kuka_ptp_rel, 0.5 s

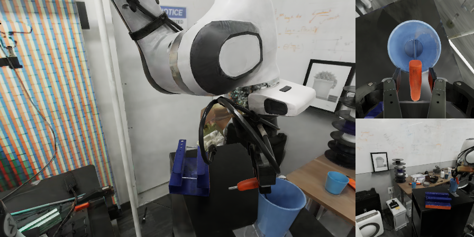R joints -10 5 -5 -144 -20 161 41, 500 -126 160, 18 -16 -97, -61 -79 1, 45. Camera 206 -310 439, 43 81 -41, 88 -48 -2

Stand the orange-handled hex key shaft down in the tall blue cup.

PTP_REL {A1 0.15, A2 -0.01, A3 -0.16, A4 0.02, A5 0.35, A6 -0.04, A7 -0.33}
GRIP(50.5)
